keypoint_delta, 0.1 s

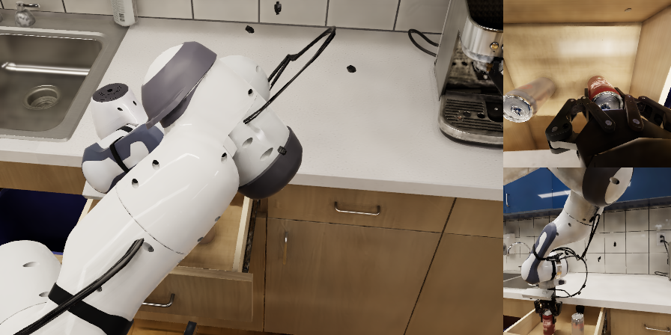R -260 962 832, 0 100 0, -99 0 11, 58. Camera 1062, 0 70 71, 100 0 0

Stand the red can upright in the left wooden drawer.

R499503504460500503540500495
